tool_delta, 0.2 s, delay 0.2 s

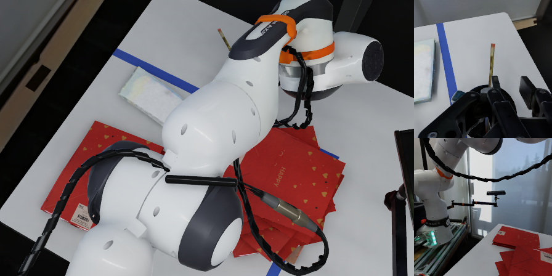R 106 1049 698, -53 65 55, 71 -2 70, 31. Camera 1251, 0 91 40, 100 0 0

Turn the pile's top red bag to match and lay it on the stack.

R496491498504498500499
